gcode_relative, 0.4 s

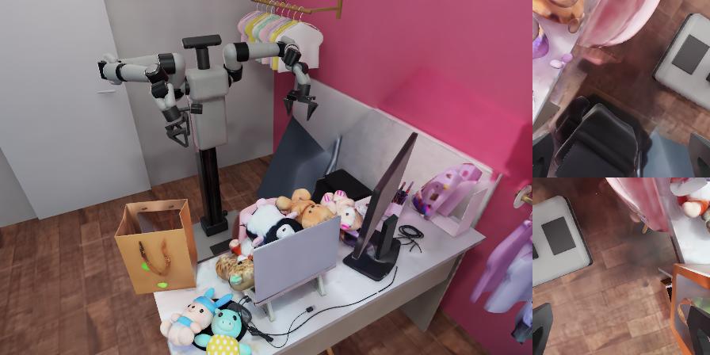R 443 -237 458, 13 31 -94, 93 -38 0, 89. L 471 249 455, 12 -23 -96, -87 -50 1, 89. Base. Camera 1520 -507 1013, -72 41 -56, 49 87 0

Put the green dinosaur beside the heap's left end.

T2 G91 G1 X0.0 Y0.0 Z0.0 A0.0 B0.0 C0.0 S89.9
M100 (base) 17.5 -10.4 0.0
